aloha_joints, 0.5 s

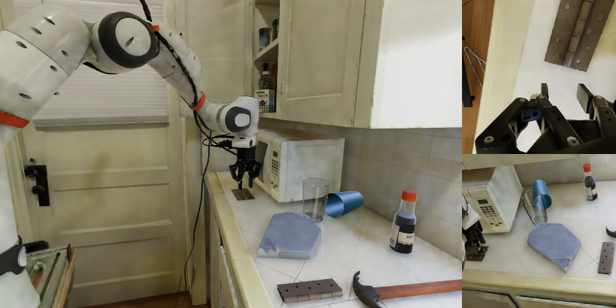R joints 18 38 -1 -89 3 129 107, 676 217 68, 0 4 -100, 100 -2 0, 44. Camera 236 -530 366, 44 88 -19, 89 -45 0
[0.313, 0.661, -0.015, -1.546, 0.044, 2.247, 1.859, 0.50]

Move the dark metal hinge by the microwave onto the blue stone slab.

[0.435, 0.906, -0.066, -1.157, 0.055, 2.095, 2.200, 0.50]
